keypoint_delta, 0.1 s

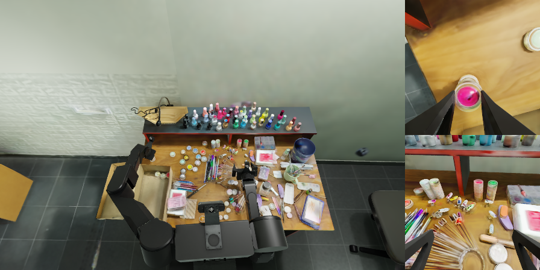R 216 1279 571, -7 37 93, 100 1 7, 99. L -364 1342 671, 9 96 26, 94 1 -35, 33. Camera 1403, -2 85 52, 100 2 0

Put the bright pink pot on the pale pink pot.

L500508501487501502510501494
